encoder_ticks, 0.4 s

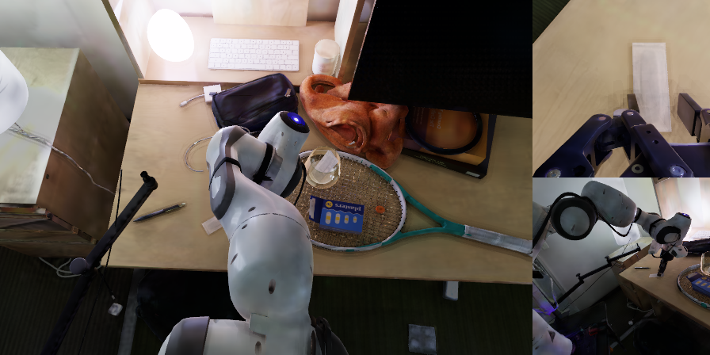R joints 11 58 10 -76 18 113 39, 584 291 23, -43 31 -85, 56 83 2, 42. Camera 337 71 967, 36 16 -92, 40 -92 0
2169,2711,2157,1188,2251,3330,2496,42

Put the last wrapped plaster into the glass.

2169,2711,2154,1185,2252,3332,2495,41
